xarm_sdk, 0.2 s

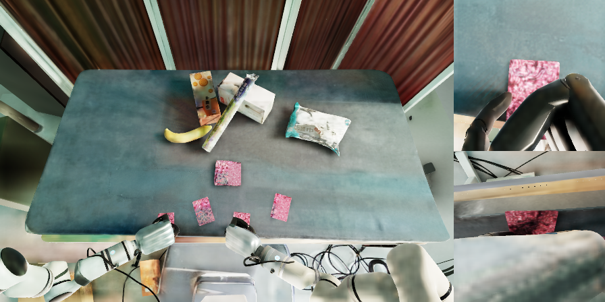R 304 -63 10, 42 -8 -90, 15 99 -1, 35, tips -21 94 128, -32 123 142, -30 81 87, -46 85 74, -65 86 72. L 314 198 9, 43 7 -90, 10 -99 -3, 35, tips 4 93 131, 19 124 144, 23 83 92, 38 90 76, 56 92 67. Camera 194 -30 854, 42 1 -91, -2 -100 -2
right.set_servo_cartesian([304.4, -63.0, 9.6, -179.1, 25.6, 171.6])
right.set_gripper_position(295)
right.move_thumb(-20.6, 93.6, 127.6)
right.move_index(-31.6, 123.1, 142.3)
right.move_middle(-30.5, 81.2, 87.3)
right.move_ring(-45.9, 85.1, 74.1)
right.move_little(-65.3, 85.6, 71.8)
left.set_servo_cartesian([314.3, 198.3, 8.8, -178.4, -25.7, 5.0])
left.set_gripper_position(299)
left.move_thumb(4.3, 92.9, 130.7)
left.move_index(19.3, 124.2, 144.4)
left.move_middle(23.4, 82.6, 92.1)
left.move_ring(38.4, 90.0, 76.5)
left.move_little(56.4, 91.7, 67.2)

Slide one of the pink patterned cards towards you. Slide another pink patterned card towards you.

right.set_servo_cartesian([281.5, -65.3, 5.5, -178.1, 25.2, 176.3])
right.set_gripper_position(266)
right.move_thumb(-20.6, 93.5, 127.7)
right.move_index(-31.6, 123.2, 142.4)
left.set_servo_cartesian([292.5, 201.2, 3.8, -177.9, -24.9, -1.5])
left.set_gripper_position(277)
left.move_thumb(4.3, 92.8, 130.8)
left.move_index(19.3, 124.6, 144.5)
